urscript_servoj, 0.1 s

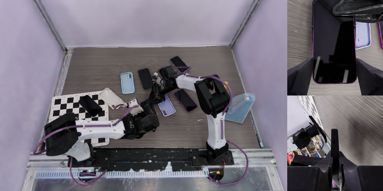R joints 26 120 75 -25 -56 34, 285 3 60, -19 83 -52, -6 -54 -84, 10. L joints -72 85 46 -18 -43 -85, 191 6 81, 76 -17 -62, 21 -85 49, 72. Camera -162 16 953, 48 1 -87, -1 -100 -2
servoj([0.4578, 2.0967, 1.3046, -0.4344, -0.9716, 0.5905]) # right
rq_move(226) # right
servoj([-1.2505, 1.4911, 0.7947, -0.3073, -0.7445, -1.4889]) # left
rq_move(50) # left

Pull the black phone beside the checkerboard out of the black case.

servoj([0.4588, 2.1291, 1.2704, -0.3571, -0.9882, 0.6032]) # right
rq_move(255) # right
servoj([-1.2560, 1.5175, 0.7394, -0.2252, -0.7477, -1.4803]) # left
rq_move(91) # left
